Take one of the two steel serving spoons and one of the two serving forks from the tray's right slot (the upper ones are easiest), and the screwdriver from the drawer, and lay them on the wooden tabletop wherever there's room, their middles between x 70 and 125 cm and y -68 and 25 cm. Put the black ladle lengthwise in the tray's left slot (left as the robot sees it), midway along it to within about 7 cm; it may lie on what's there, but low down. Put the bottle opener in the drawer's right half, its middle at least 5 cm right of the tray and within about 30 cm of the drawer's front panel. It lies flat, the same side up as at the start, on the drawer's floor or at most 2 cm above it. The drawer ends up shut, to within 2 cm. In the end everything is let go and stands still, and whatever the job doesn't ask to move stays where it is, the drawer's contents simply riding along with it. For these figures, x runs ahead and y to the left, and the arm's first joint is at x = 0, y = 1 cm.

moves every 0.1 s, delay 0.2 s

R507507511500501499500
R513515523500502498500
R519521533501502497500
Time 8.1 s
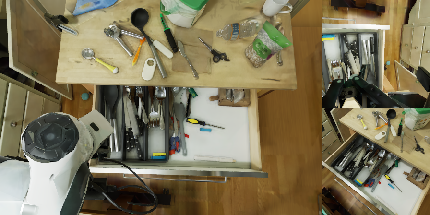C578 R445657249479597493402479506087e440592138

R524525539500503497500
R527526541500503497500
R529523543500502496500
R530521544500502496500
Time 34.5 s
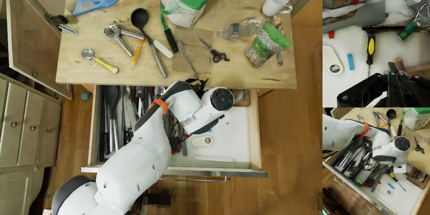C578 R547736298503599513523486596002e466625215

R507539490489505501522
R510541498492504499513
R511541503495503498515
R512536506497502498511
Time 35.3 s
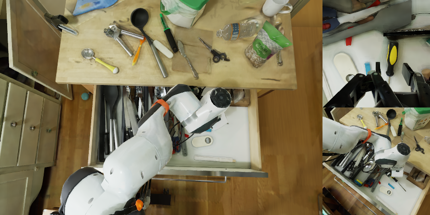C578 R545752290497600499526502596044e467632219

R512519513502503498500
R511519514502503498500
R511519514502503498500
R511519514503503498500
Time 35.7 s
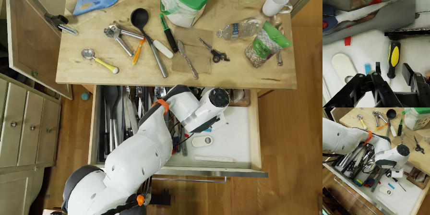C578 R545755290498600498526503596044e468634220

R510517514503503498500
R510514514503502498500
R510511514503502499500
R510510514503502499500
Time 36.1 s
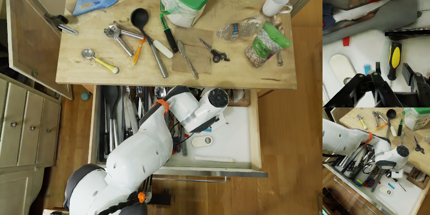C578 R546757290498600497526503596044e468635221

R510509514503502499500
R509510513503502499500
R508509511502502499500
R506507508
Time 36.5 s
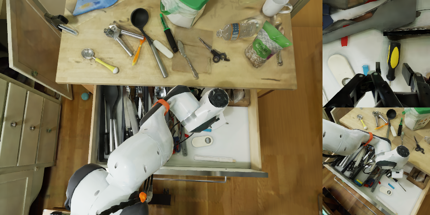C578 R546758291498600499527502596044e469637221

R504504505
R502500503
R500498501
R499497500
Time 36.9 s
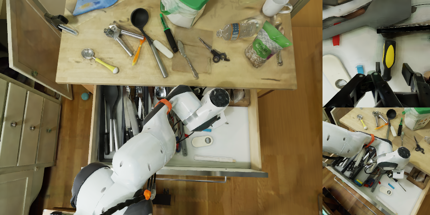C578 R548760293499600500528500596044e471639222

R498498499
R498499498
R498499498
R498499498
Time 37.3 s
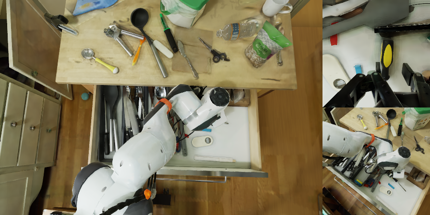C578 R549760294499600500528500596044e471640222

R498499498
R498499498
R498499498
R498499498
R498499498
R498499498
R498499498
R498499497
R498499497
R500513499
R502526502
R503531503
R505533504
R509528506
R511522509502501498500
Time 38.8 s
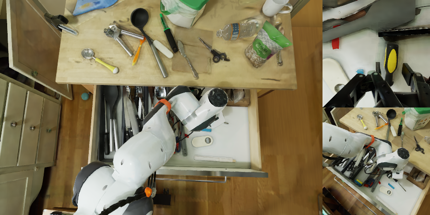C578 R546765292498600498528503596044e471642223

R511515510503501498500
R511512511503501498500
R510509511503501499460
R510508511503501499460
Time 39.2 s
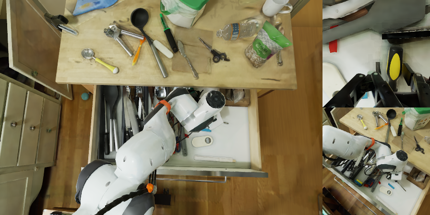C578 R547770292498600497528503596044e471644223

R510507511503501499460
R510507510503500499468
R509507510503500499472
R509507510503500499472
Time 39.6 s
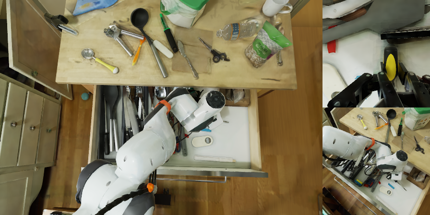C578 R547770292498600498528503596027e472645223

R509507508502500499472
R507507506
R504507503
R502507501
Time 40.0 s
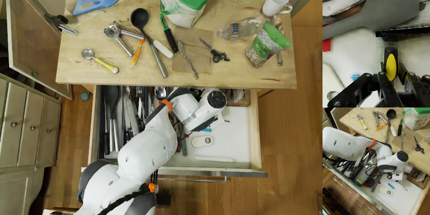C578 R549770294499600500529501596027e473646223

R500507500
R500484500
R500461500
R500439501502498499490
R499420499504497499490
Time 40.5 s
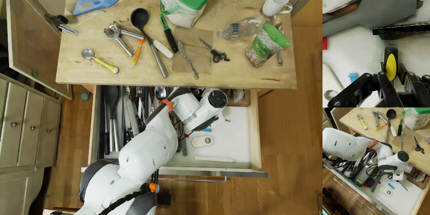C578 R550767296500600502529499596027e473644222

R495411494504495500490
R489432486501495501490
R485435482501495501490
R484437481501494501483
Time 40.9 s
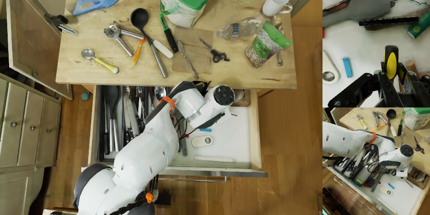C578 R553745301502599510527490596012e471635219

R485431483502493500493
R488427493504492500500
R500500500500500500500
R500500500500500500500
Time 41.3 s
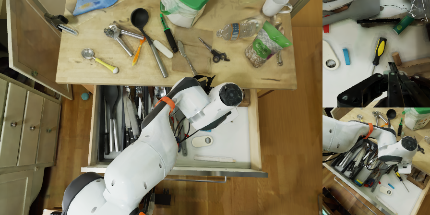C578 R554729302504599516523484596000e469628215

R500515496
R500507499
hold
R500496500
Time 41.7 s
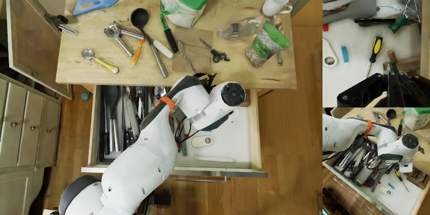C578 R554730302504599516524484596000e469626214

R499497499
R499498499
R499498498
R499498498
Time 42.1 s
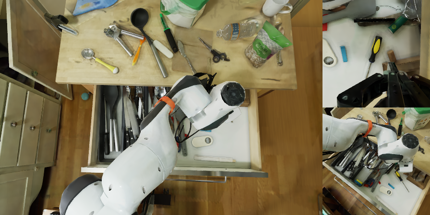C578 R554729303504599516523483596000e469626214

R503512493501503502523
R507525488502507503523
R509529486502507503521
R512539485503508503529
R511543488503508503520
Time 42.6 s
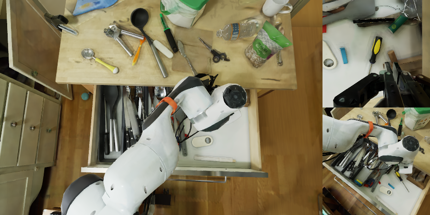C578 R556733301502598518528483594019e471628215

R508538491503507502517
R508539494503505501510
R508537497502503501500
R507535499502502501500
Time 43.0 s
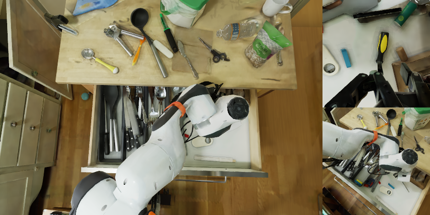C578 R560746297501598520538481591040e475633216

R506526500
R507522503
R507518505
R507517506502499500500
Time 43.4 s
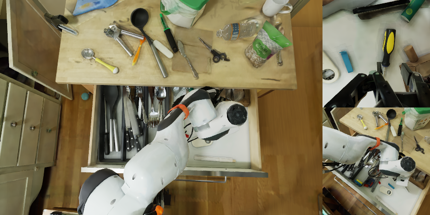C578 R561753296500598520540481589040e477636217

R507517505
R507516505
R506514504502499499500
R506513505
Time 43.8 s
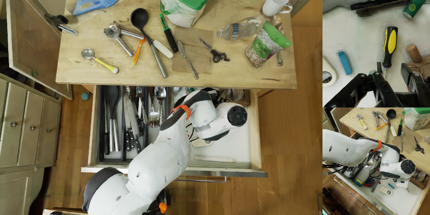C578 R562757296500598521541481589040e478639217

R505513505
R504512505501499500500
R504509504
R503506504
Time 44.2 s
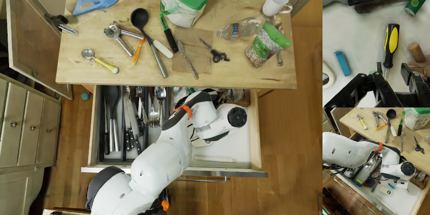C578 R563760296500598521542481589040e480642218

R502504504
R501503504
R500503504
R500503503
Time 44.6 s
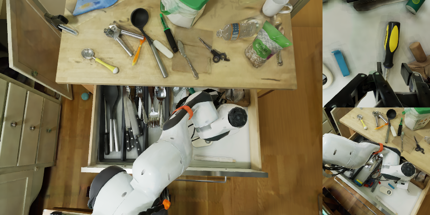C578 R564761296500598522542480589040e480643218

R500503501
hold
hold
hold
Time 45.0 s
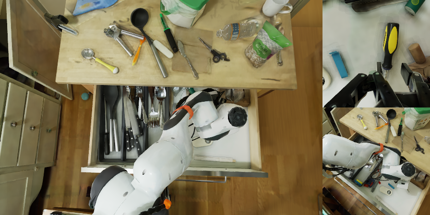C578 R564762297500598522541480589040e481644218

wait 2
R500502501
R500505502
R500508502
R501510503
R502511503
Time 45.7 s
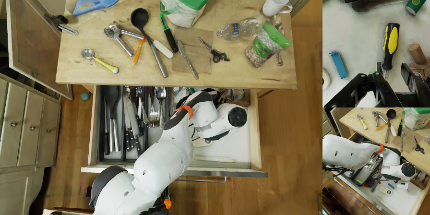C578 R564763297500598522541480589040e481645218

R502511503
R503511504
R502510504
R502510504
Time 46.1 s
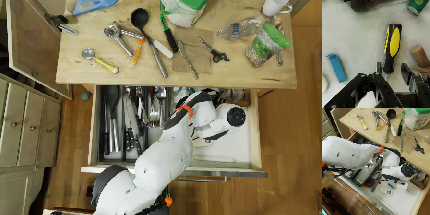C578 R564766298499598522541480589040e481647219

R502510504
R502510503
R503510503
R502510502
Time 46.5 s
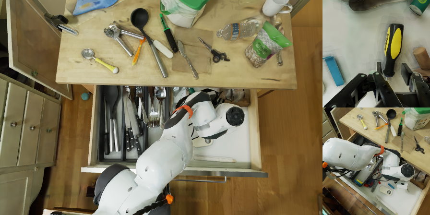C578 R564768299499598522541480589040e482649219

R502510502
R502508502
R502508501
R502509501
